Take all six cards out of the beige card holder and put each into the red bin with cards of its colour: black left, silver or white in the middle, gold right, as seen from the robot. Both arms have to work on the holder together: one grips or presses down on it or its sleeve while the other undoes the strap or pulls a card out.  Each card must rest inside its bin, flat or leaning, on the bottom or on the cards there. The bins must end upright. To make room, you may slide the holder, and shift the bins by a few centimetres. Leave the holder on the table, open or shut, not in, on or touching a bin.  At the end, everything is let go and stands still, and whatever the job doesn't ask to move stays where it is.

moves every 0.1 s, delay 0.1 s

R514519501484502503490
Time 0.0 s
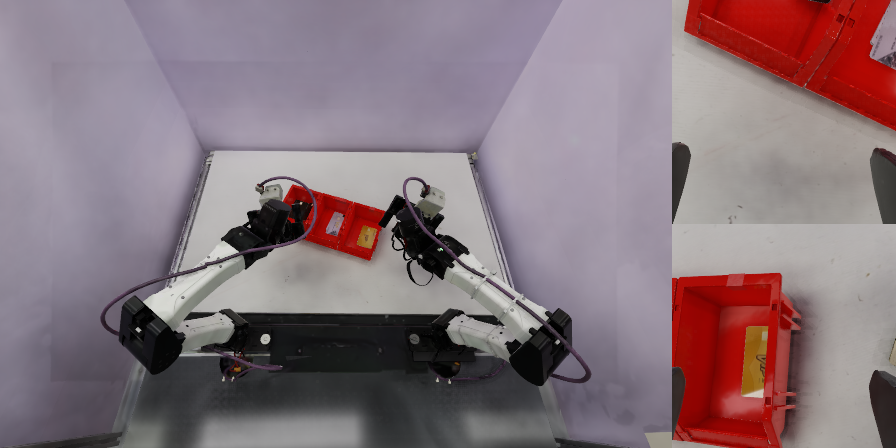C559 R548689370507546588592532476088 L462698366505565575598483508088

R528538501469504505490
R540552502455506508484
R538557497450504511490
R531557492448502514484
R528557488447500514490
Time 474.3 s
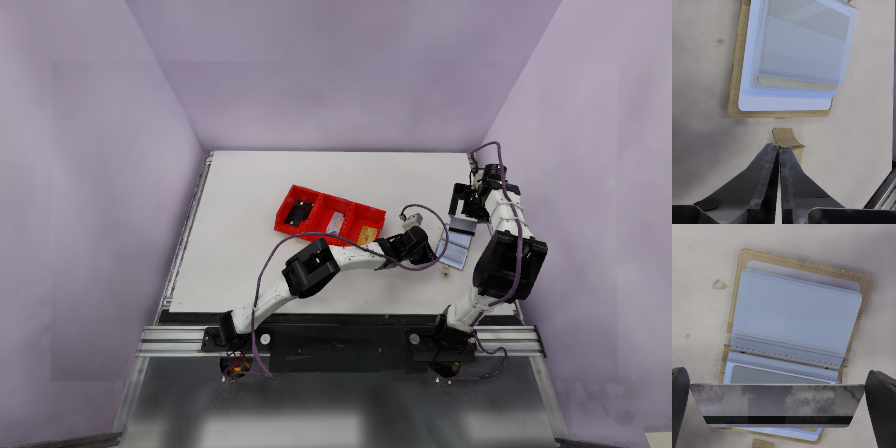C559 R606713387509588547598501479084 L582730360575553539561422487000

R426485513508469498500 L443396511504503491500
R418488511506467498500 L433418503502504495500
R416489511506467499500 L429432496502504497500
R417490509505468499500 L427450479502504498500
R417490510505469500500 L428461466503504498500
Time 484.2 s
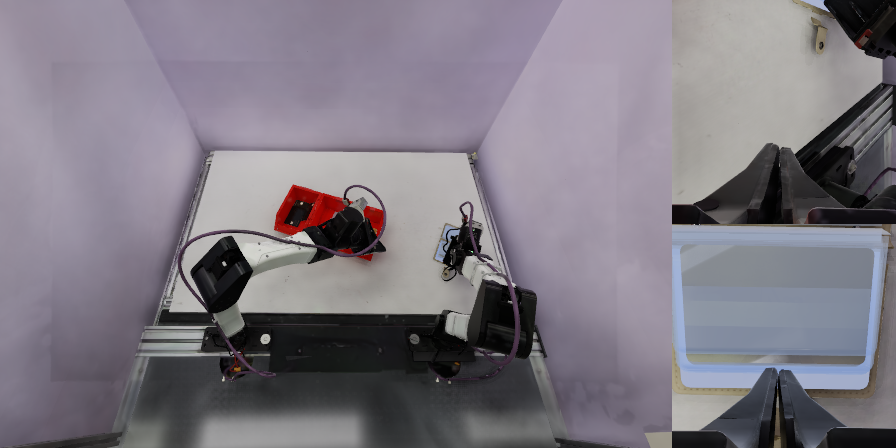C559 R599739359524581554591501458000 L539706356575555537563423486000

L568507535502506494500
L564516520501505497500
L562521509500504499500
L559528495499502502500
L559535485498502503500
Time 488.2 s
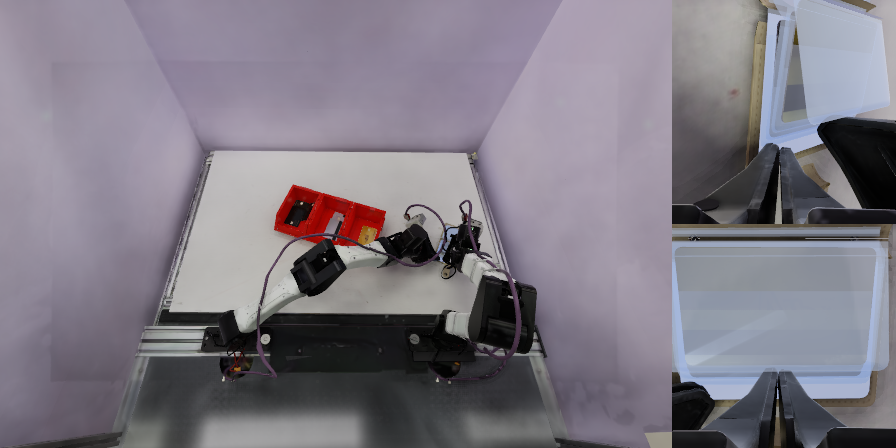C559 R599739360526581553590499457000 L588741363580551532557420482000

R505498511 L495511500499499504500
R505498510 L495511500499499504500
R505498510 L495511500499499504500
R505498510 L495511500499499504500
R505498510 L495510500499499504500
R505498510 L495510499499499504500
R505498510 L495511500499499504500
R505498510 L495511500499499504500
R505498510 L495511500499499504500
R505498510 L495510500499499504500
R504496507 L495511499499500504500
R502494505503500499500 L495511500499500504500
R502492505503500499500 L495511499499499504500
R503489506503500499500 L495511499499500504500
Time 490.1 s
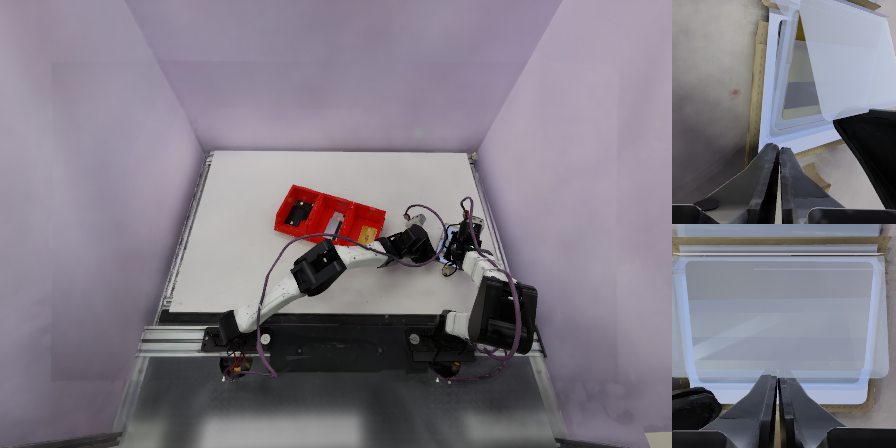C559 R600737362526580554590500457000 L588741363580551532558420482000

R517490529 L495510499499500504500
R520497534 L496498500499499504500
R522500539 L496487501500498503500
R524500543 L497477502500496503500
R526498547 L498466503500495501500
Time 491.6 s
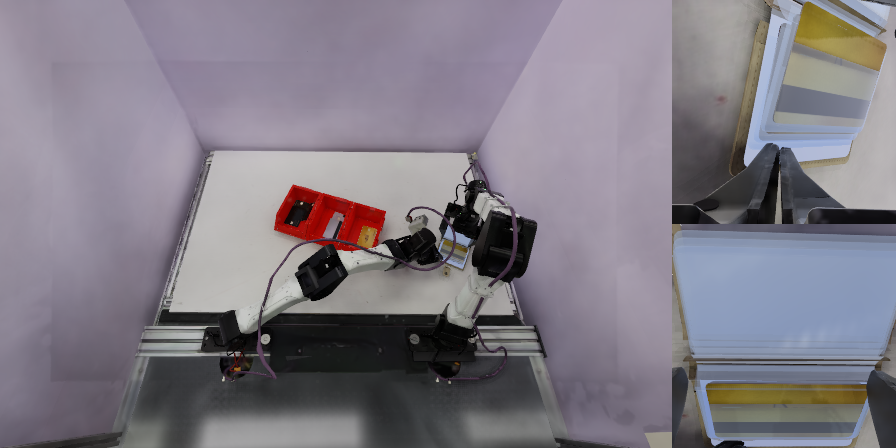C559 R607737378513598517591495458086 L591741363573555542563423489000

R501496494495502500500 L509473504502500493500
R501496495496502500500 L509474502502500493500
R501497496497501500500 L509475501502500493500
R501501496497501500500 L507479501501501494500
R500503496 L506481501501501495500
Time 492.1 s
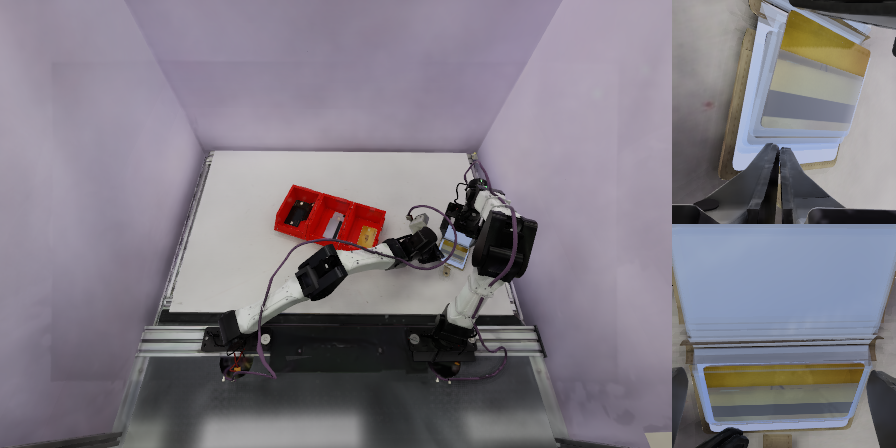C559 R606736376513598513590494457086 L592739364573553543563423490000

R501503498 L506482501501501495500
L505486498501502496500
L503490498
R501499502 L501493498
L500495498
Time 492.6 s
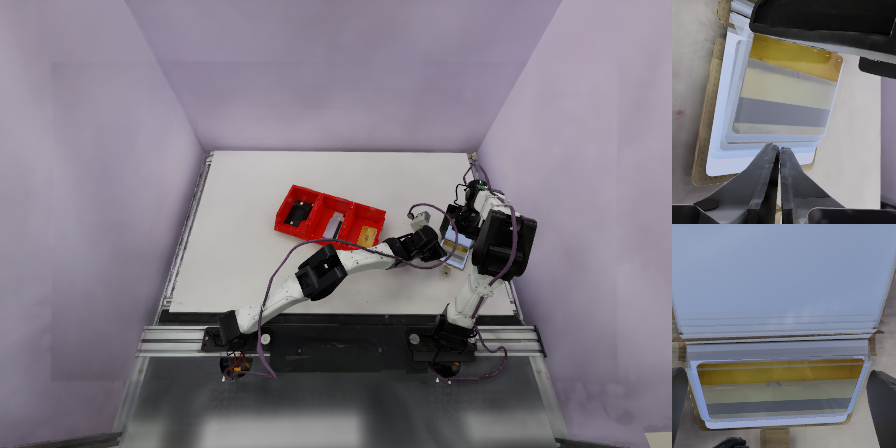C559 R606736375513599511590493457086 L593736365575550544560421489000

L500495498
L500496498
L499496499
L499496500
L499497500
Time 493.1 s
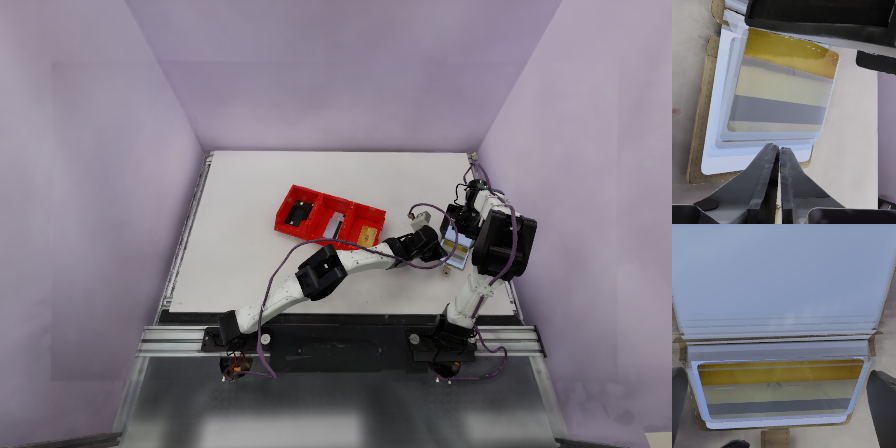C559 R606736375513599511590493457086 L593736364575550543559420488000

L499497500
L499497499
hold
L499502500
L498505500
L498507500
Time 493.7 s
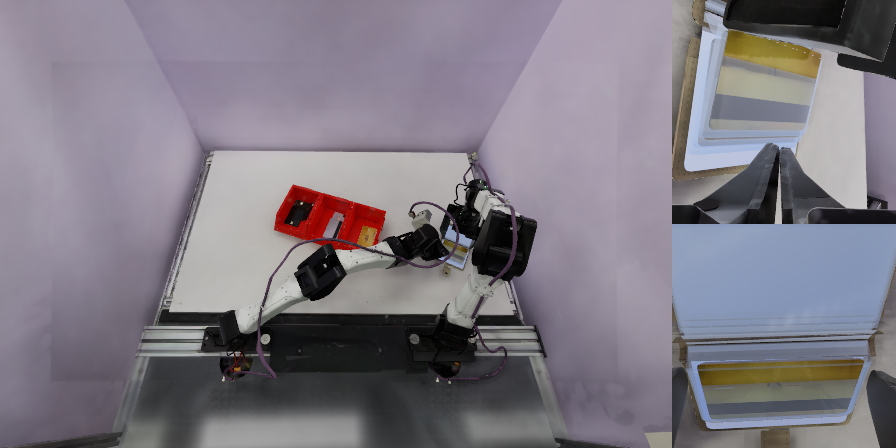C559 R606736375513599511590493457086 L594733364576548543558419488000

L498507499
L499507499
L499506499
L499504500
L499504500
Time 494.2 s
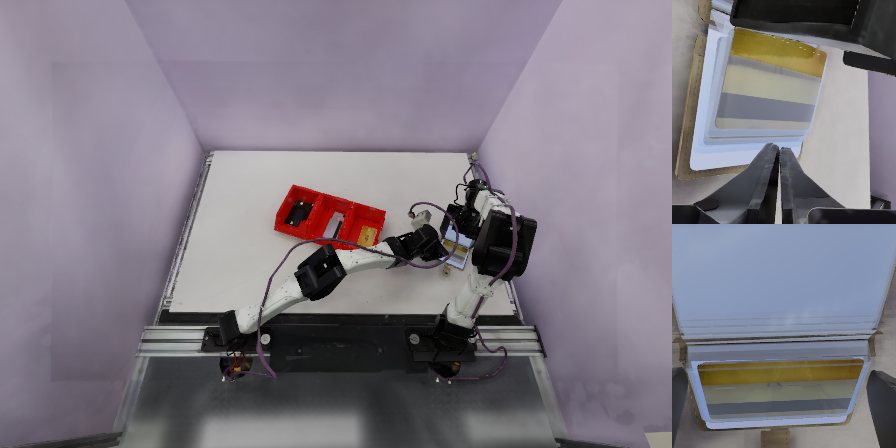C559 R606736375513599511590493457086 L593734364576549543559420488000

R501501501 L500505501
R502501502501501500500 L502505501
R503502502 L503506502
R503503502500502500500 L504506503500501501500
R504503502 L506505504
R504503502 L506509504500502500500
R503503501 L505519503500503501500
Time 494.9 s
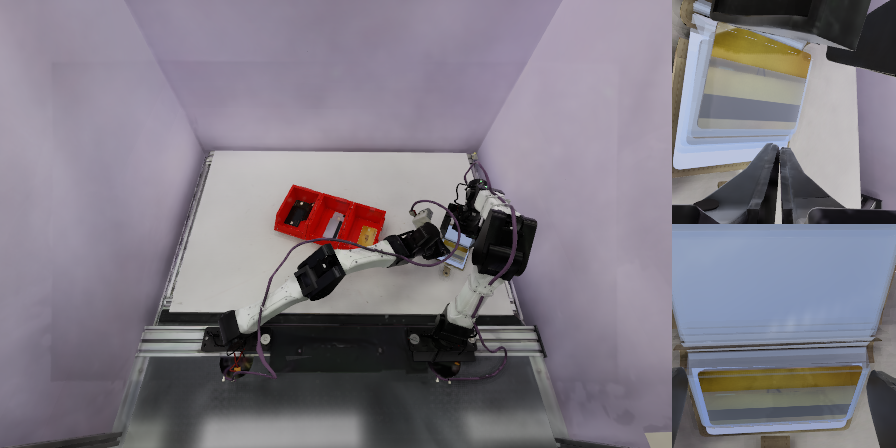C559 R607737376513598512590493457086 L595730365577548543557419487000

R502502500 L503528503499503503500
L502529503499502504500
L500524504499501503500
L499519504
L500516504
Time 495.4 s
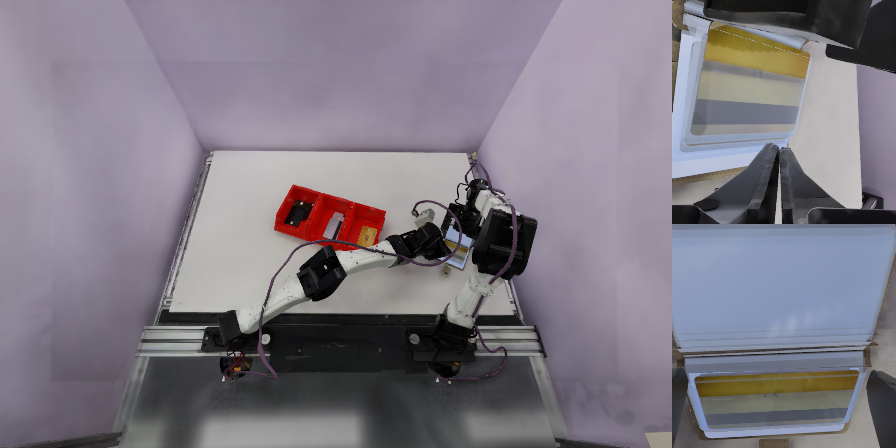C559 R608737376513598511590493456086 L596732364577549541558419487000

L500516505
L500515504
L499513503
L499507501
hold
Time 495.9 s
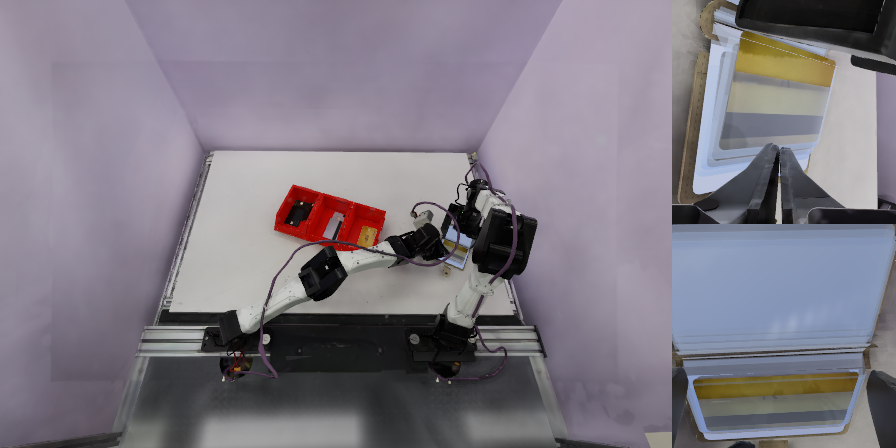C559 R608737376513599511589493456086 L595737366576550541559420487000

L501496499
L501496499
L501496499
L501496499
L501496499
L501496499
L501496499
L501496499
L501496499
L501497499
L501496500
L501497500
L500497501
L500497501
L500497501
L501497500
L501497500
L501497500
L501499500
L501501500
L501503500
L500505500
L499509499
L498513498
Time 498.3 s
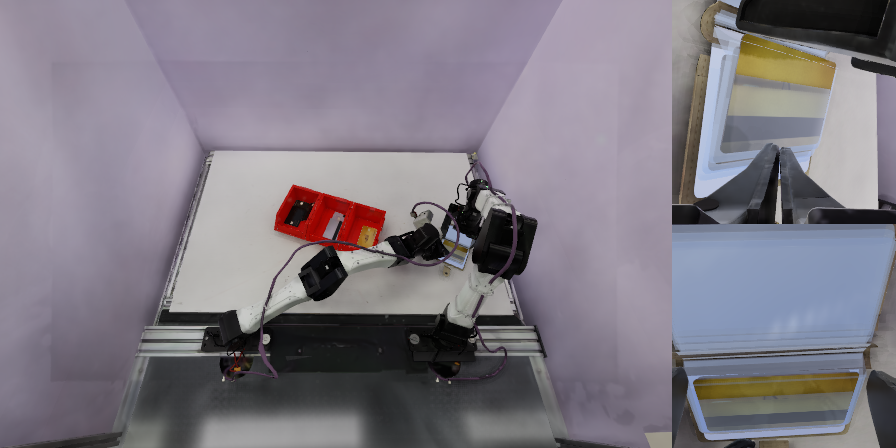C559 R608737376513599511589493456086 L596736366577549541558420487000

L496519497
L494521497
L493520497
L492522496
L490526495498500505500
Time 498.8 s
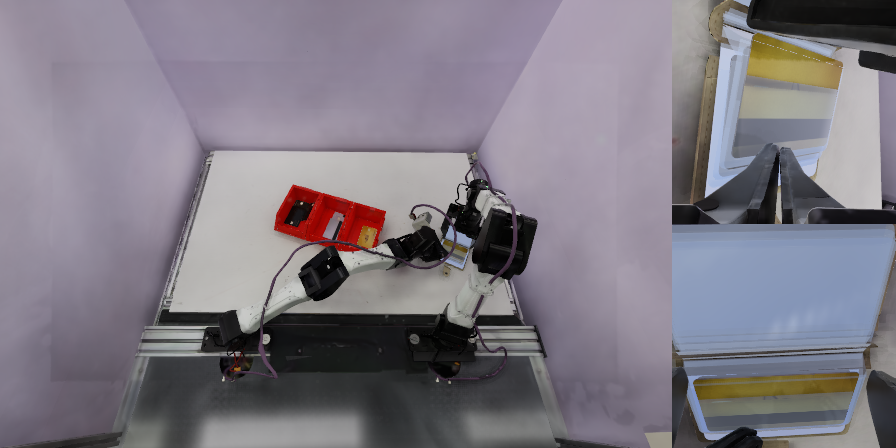C559 R608737376513599511589493456086 L596739366579546541555418485000

L488530495497500507500
L487535494497500509500
L485539494496500510500
L485539494496500511500
L484542493495500512500
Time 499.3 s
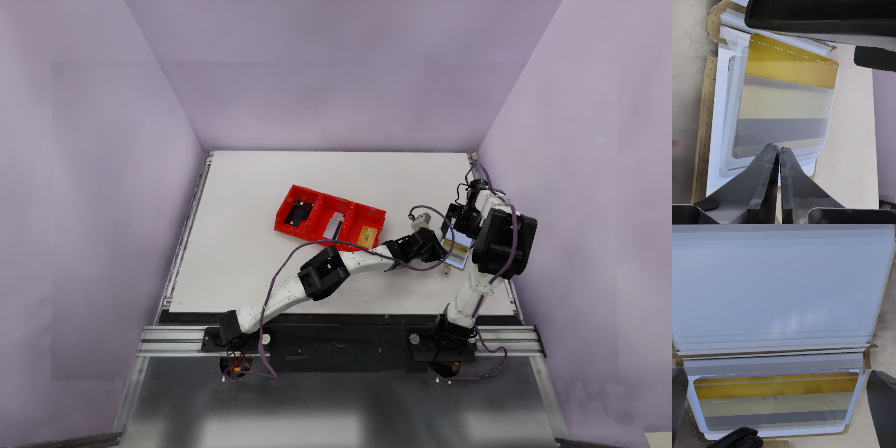C559 R608737376513599511589493456086 L596739365580543542553417484000

L483545493495500513500
L482547492495500514500
L481550492494500514500
L480553492494500515500
L479555492494500516500
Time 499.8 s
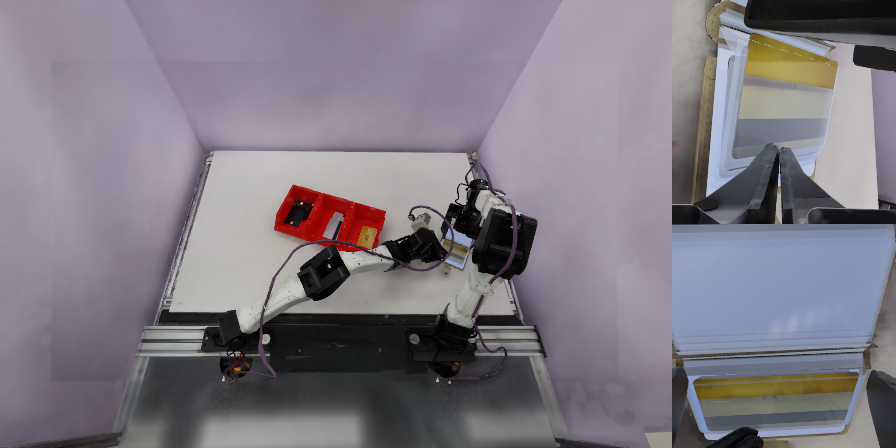C559 R608737376513599511589493456086 L596739365580542542552416484000

L479555492494499516500
L480555491494500516500
L480555491494500516500
L479555492494500516500
L479555492494500516500
L479555492494500516500
L480555491494500516500
L480555491494500516500
L480555491494500516500
L479555492494499516500
R500501500 L479555492494500516500
L479555492494499516500
R500502500 L479555492493500517500
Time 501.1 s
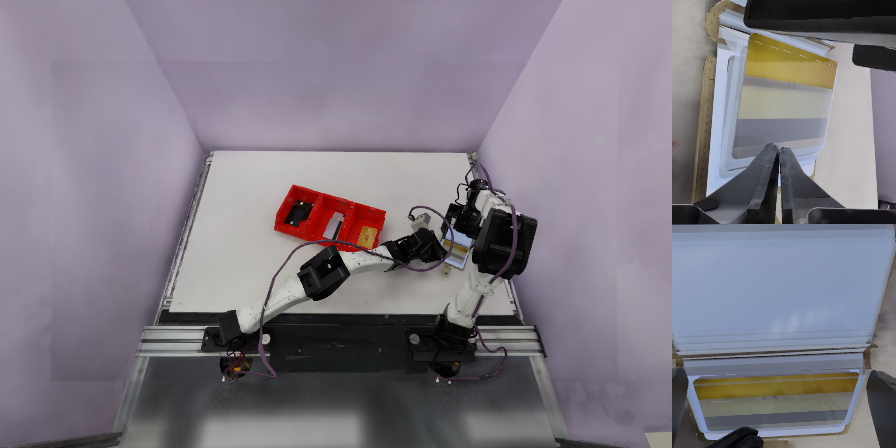C559 R608737376513599511589493456086 L596739365581542542552416484000

R500502500 L479555492493500516500
R499503500 L479555492494500517500
R499504500 L480555491493500517500
R499504499 L480555491494500517500
R499505499 L480555491493500517500
R499504498 L479555491493500517500
R499504498 L479555492493499517500
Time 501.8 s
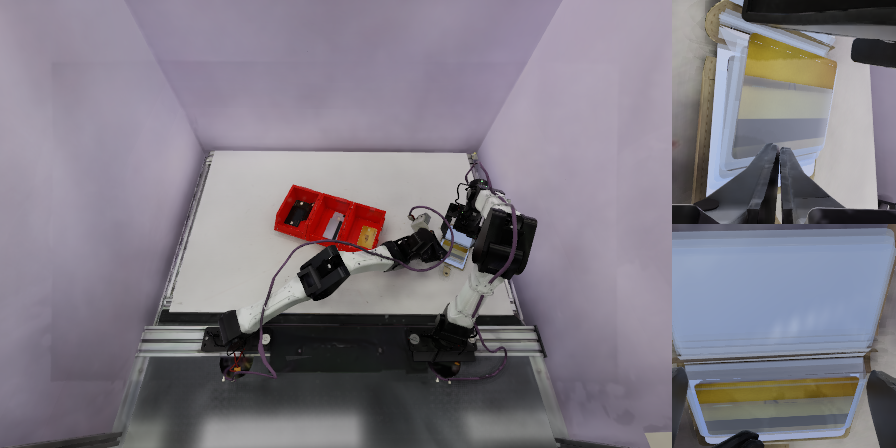C559 R608737377513598512589493455086 L596739365581542542552416484000

R499504497 L479555492493499517500
R498504497 L479555492493500517500
R498504497 L479555492493500517500
R499503496 L480554492494499516500
R499503496 L481553491494500516500
R499502496 L480553492494500516500
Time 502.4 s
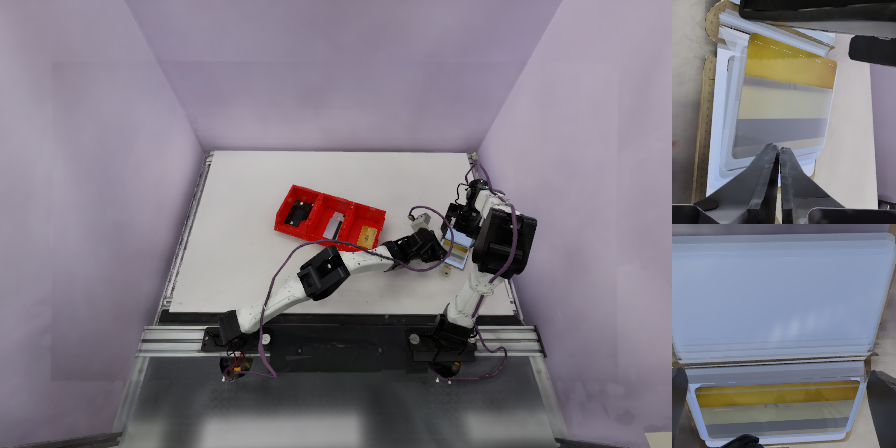C559 R608738377513598512589493455086 L596739365581542542552416484000

R499501498 L480552492494500516500
L480552492494500516500
L480552492494500516500
L480552492494500516500
R500501500 L480552492494500516500
L480553492494500516500
R500502499 L480552492494499516500
R500502499499501500500 L480552492494500516500
R500502499 L480552492494500516500
R500502498 L480552492494500516500
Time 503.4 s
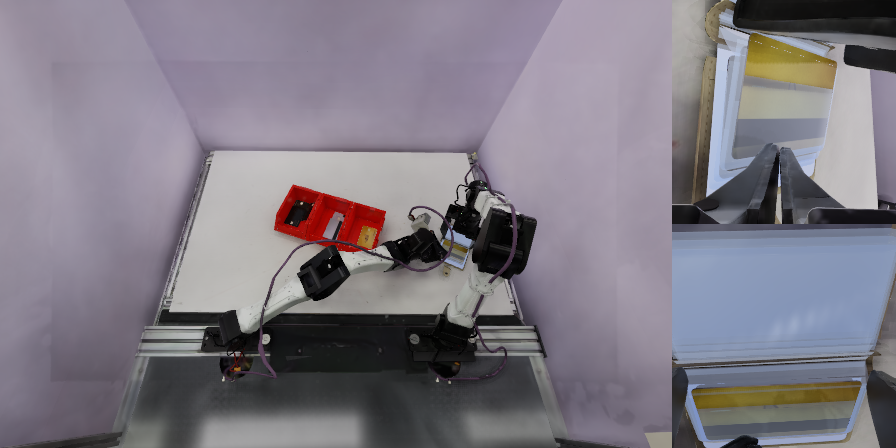C559 R608739376513598511589493455086 L596739365581542542552416484000

R501501498 L480552492494500516500
R501500498 L480552492494500516500
R501500498 L480552492494500516500
R501500498 L480552492494500516500
R501500498 L480553492494500516500
R500500498 L480553492494500516500
L480552492494500516500
L480552492494500516500
L480552492494500516500
L480552492494499516500
L480552492494500516500
L480552492494499516500
L480552492494500516500
L480552492494500516500
L480552492494500516500
R500500498 L480552492494499516500
R501500498 L480552492494500516500
R500500497 L480553492494500516500
R500500497 L480552492494500516500
R500500497 L480552492494500516500
R500499497 L480553492494499516500
R500499497 L480552492494500516500
R500499497 L480552492494500516500
R500499498 L480552492494500516500
R500499498 L480552492494500516500
R500499498 L480552492494499516500
R500499498 L480552492494500516500
R499499498 L480552492494499516500
R498499499 L480552492494500516500
R498499499 L480552492494500516500
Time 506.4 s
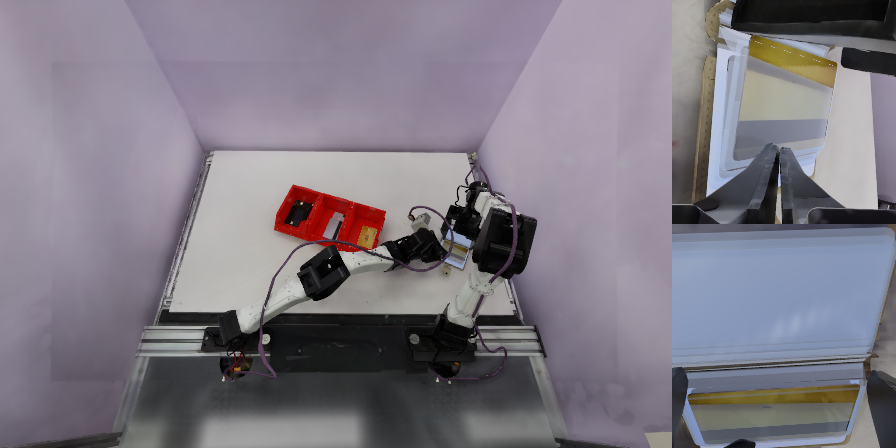C559 R608739376513598511589493454086 L596739365581542542552416484000

R498499499 L480552492494500516500
R498499499 L480552492494500516500
R498499499 L480552492494499516500
R498499499 L480552492494500516500
R498499499 L480552492494500516500
R498499499 L480552492494499516500
R498499499 L480552492494499516500
R499499499 L480553492494499516500
L480552492494500516500
L480552492494499516500
L480552492494499516500
L480552492494499516500
L480552492494500516500
L480552492494500516500
L480552492494500516500
R499499500 L480552492494499516500
R500498501 L480552492494499516500
R499498501 L480552492494499516500
R499498502 L480552492494500516500
R499498502 L480552492494499516500
R499498502 L480552492494499516500
R499498502 L480552492494500516500
R499498502 L480552492494500516500
R499498502 L480552492494499516500
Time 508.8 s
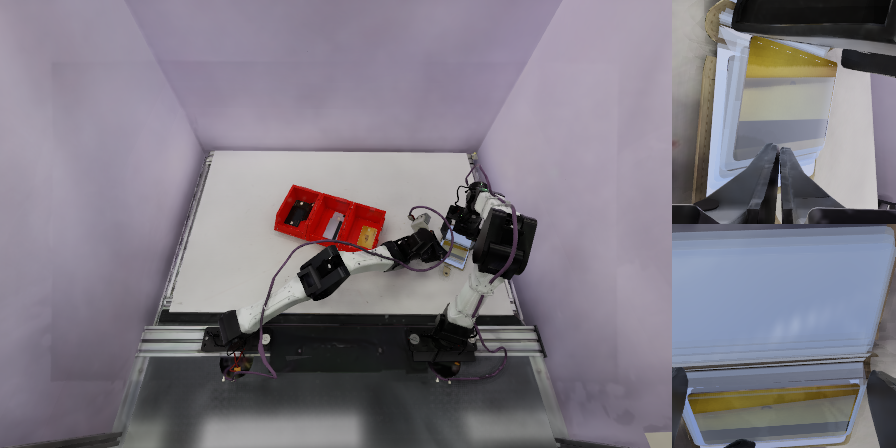C559 R608739376514598511589493454086 L596739365581542542552416484000

R499499502 L480553492494499516500
R500499502 L480552492494499516500
R500500502 L480552492494499516500
R500501503 L480552492494499516500
R500501503 L480552492494499516500
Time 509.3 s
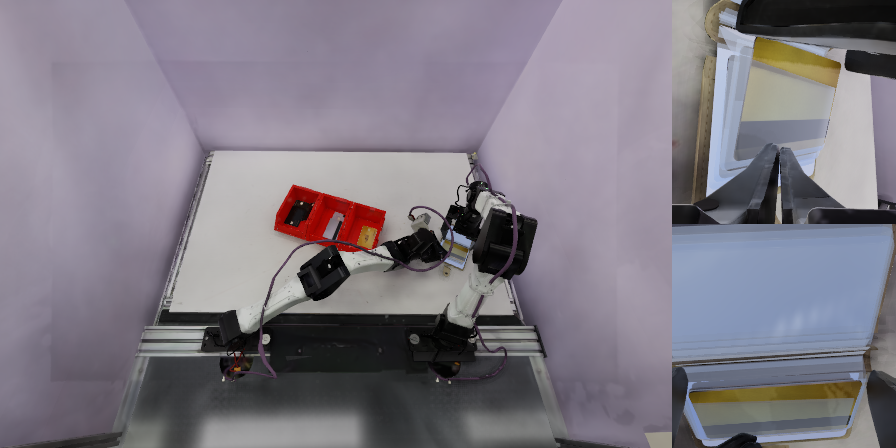C559 R608739375513599510588493454086 L596739365581542542552416484000

R500501503 L480552493494499516500
R500501503 L480552493494499516500
R502501506 L480552492494499516500
R502501506503500499500 L480552492494499516500
R502501506 L480553492494499516500
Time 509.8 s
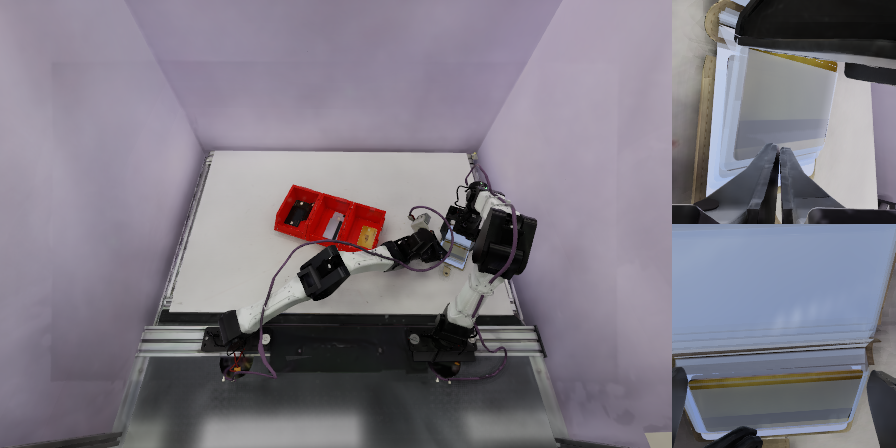C559 R607739374513599509589493454086 L596739365581542542552416484000

R502501505 L480552493494499516500
R502501504 L480552493494499516500
R502501504 L480552493494499516500
R502501504 L480552492494499516500
R502501504 L480552492494499516500
R502501504 L480553492494499516500
R501501504 L480552493494499516500
R501501502 L480552493494499516500
L480552492494499516500
L480552492494499516500
R499501498 L480552492494499516500
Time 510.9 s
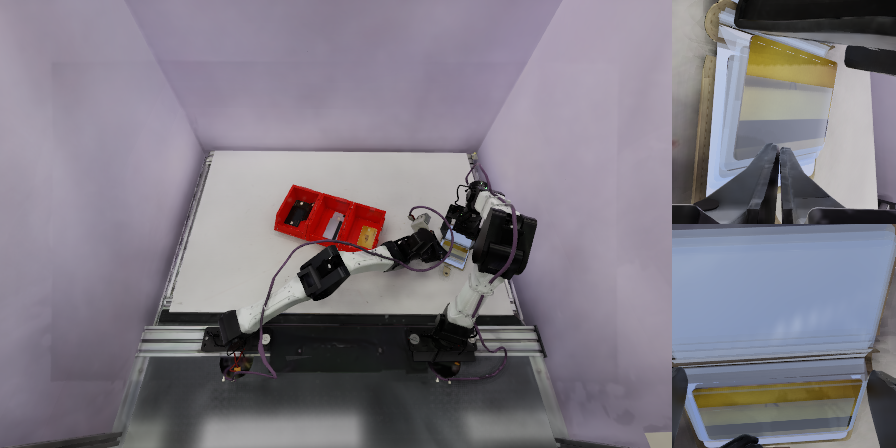C559 R608739376513598511589493454086 L596739365581542542552416484000

R499501498 L480552493494499516500
R499501498 L480552493494499516500
R499502497 L480552492494499516500
R499502497 L480553492494499516500
R499502497 L480552492494499516500
L480552493494499516500
L480553493494499516500
L480553492494499516500
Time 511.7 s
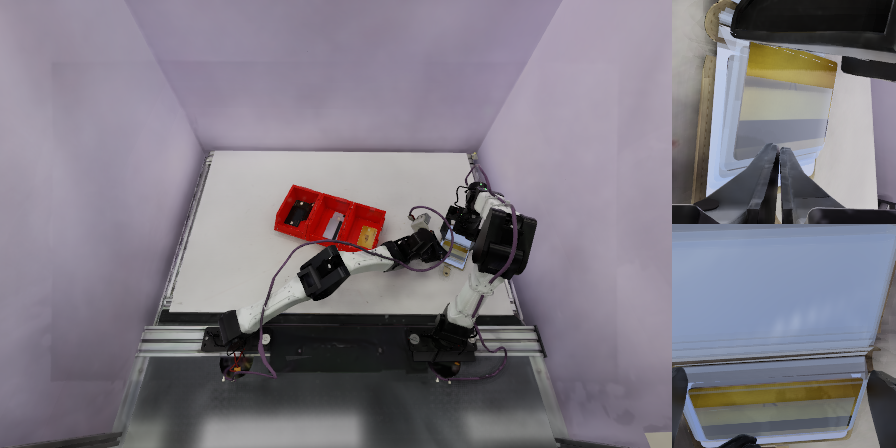C559 R608739375513599510589493454086 L596739365581542542552416484000

L480552492494499516500
L480552493494499516500
L480552492494499516500
L480552492494499516500
L480552492494499516500
L480552493494499516500
R501499499 L480552493494499516500
L480552493494499516500
L480552492494499516500
L480552493494499516500
R506499496 L480553493494499516500
R508499496 L480552492494499516500
R508499495 L480552492494499516500
R507499496 L480552492494499516500
R507499496 L480552493494499516500
R507499495499500501500 L480552493494499516500
R507499495 L480552492494499516500
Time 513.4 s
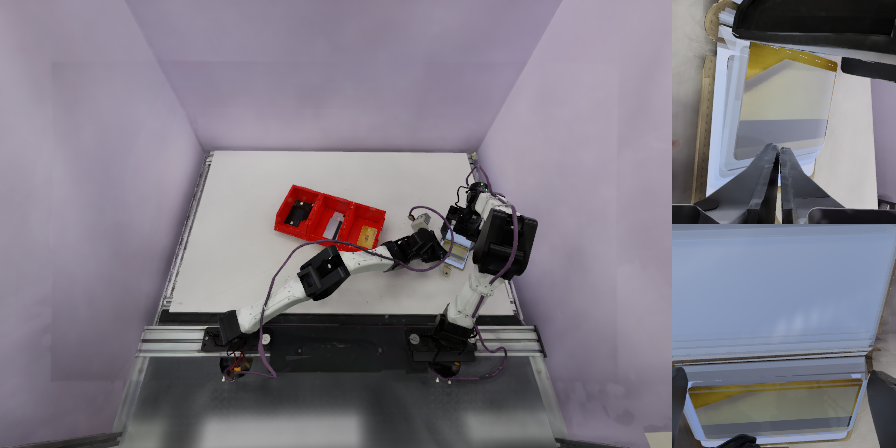C559 R608739375512599511589494454086 L596739365581542542552416484000

R507499495500500501500 L480552492494499516500
R506499495500501501500 L480552492494499516500
R506499495 L480552492494499516500
R506499495500501501500 L480552493494499516500
R506499495 L480552493494499516500
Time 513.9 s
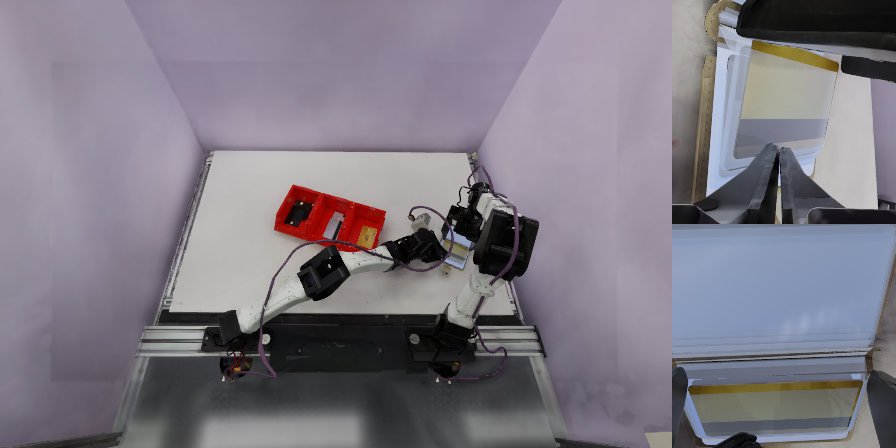C559 R608739375510599512588497453086 L596739365581542542552416484000

R505499495499501501500 L480552493494499516500
R504499495499501501500 L480552493494499516500
R504499495 L480552493494499516500
R503499495499501501500 L480552493494499516500
R503499495 L480552493494499516500
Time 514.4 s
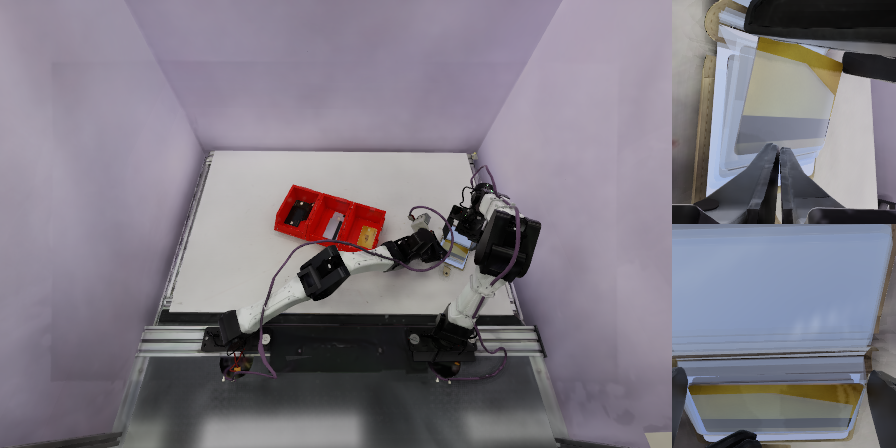C559 R608738375508599514588500452086 L596739365581542542552416484000

R503500495 L480552493494499516500
R502500495 L480552493494499516500
R502500495 L480552493494499516500
R502500495 L480552493494499516500
R502500495 L480552493494499516500
R502500495 L480553493494499516500
R502500495 L480552493494499516500
R502500495 L480552493494499516500
R502500495 L480552493494499516500
R501500495 L480552493494499516500
R501500496 L480552493494499516500
R501500496 L480552493494499516500
R501500496 L480552493494499516500
R500500496498500499491 L480552493494499516500
R500500496498500499491 L480552493494499516500
R500500496498500499492 L480552493494499516500
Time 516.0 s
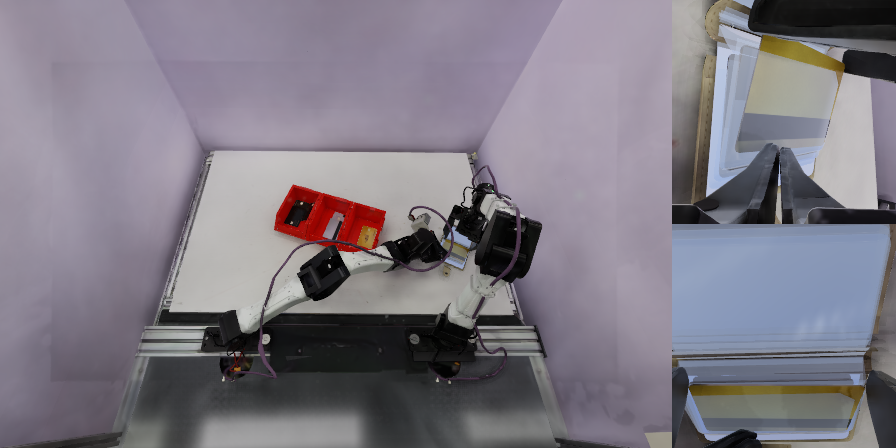C559 R608738375507599514588501452085 L596739365581542542552416484000

R500500496498500499494 L480552493494499516500
R500500496498500499494 L480552493494499516500
R500500496498500499494 L480552493494499516500
R500500497498500499504 L480552493494499516500
R500500498 L480553493494499516500
L480552493494499516500
R499500498 L480552493494499516500
L480552493494499516500
R499500499 L480552493494499516500
L480552493494499516500
R498500499 L480552493494499516500
R500500500500500500500 L480552493494499516500
L480552493494499516500
L480552493494499516500
L480552493494499516500
L480552493494499516500
L480552493494499516500
L480552493494499516500
L480552493494499516500
L480552493494499516500
L480552493494499516500
L480552493494499516500
L480552493494499516500
R499499501 L480552493494499516500
R499498502 L480552493494499516500
R501497505 L480552493494499516500
R502497507 L480552493494499516500
R503496511 L480552493494499516500
R505496514 L480552493494499516500
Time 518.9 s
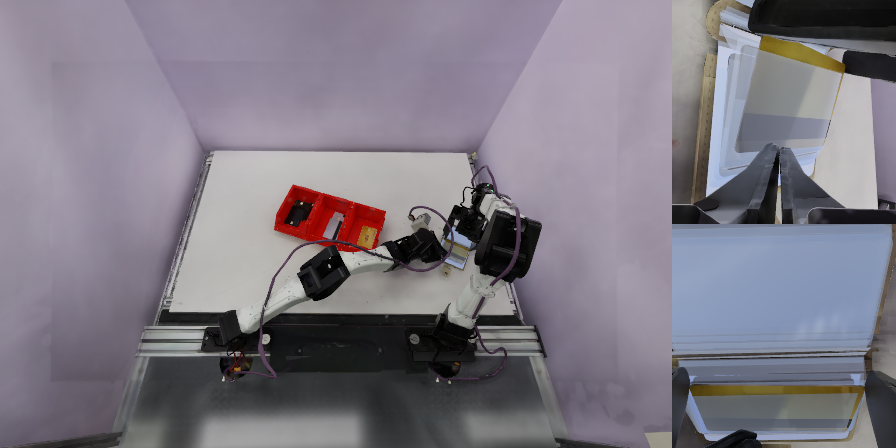C559 R608738375508599514588500452084 L596739365581542541552416484000

R508496520 L480552493494499516500
R511496526 L480552493494499516500
R513495531503500499500 L480552493494499516500
R516494536505500498500 L480552493494499516500
R518493541507500498500 L480552493494499516500
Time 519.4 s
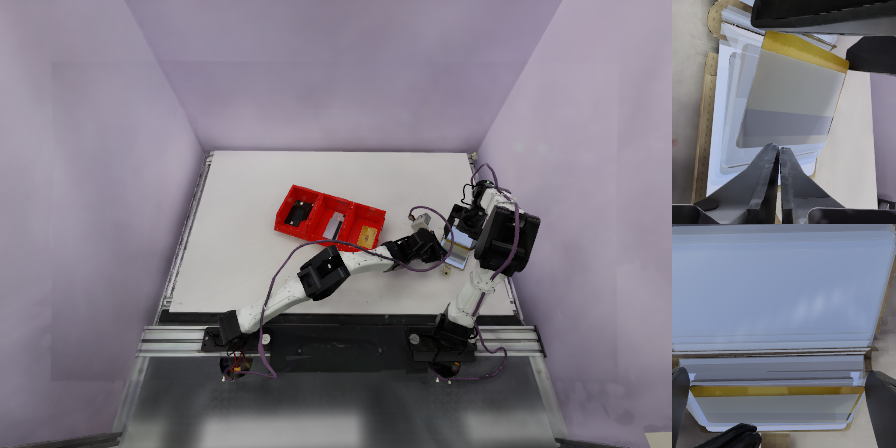C559 R609738376505600507588498452084 L596739365581542541552416484000

R518494541508500498500 L480552493494499516500
R512497535508500500500 L480551494494499516500
R505497531507499502500 L480551494494499515500
R501496529507498503500 L480551494494499515500
R501494530507498503500 L480551493494499515500
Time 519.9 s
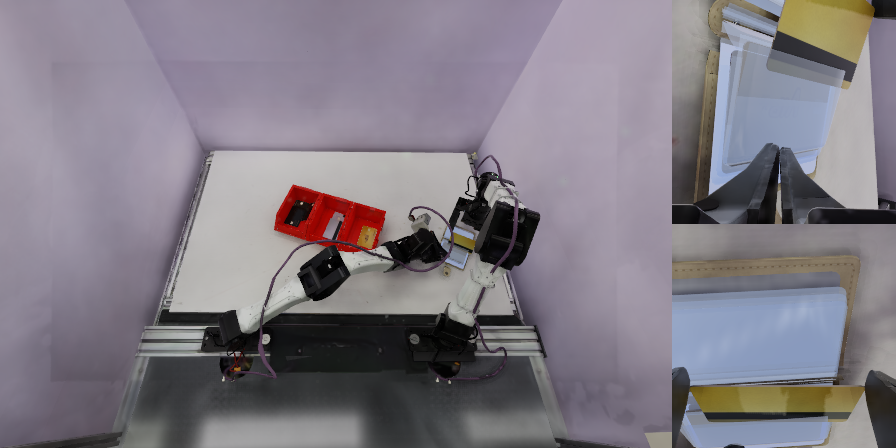C559 R615736382510599507588494453084 L596739365581542541552416484000

R499489530508496504500 L481551493494499516500
R497485529507494504500 L481551494494499516500
R496488526507495505500 L480551494494499516500
R495493523507496505500 L480551494494499516500
R494499519507498505500 L480551494494499516500
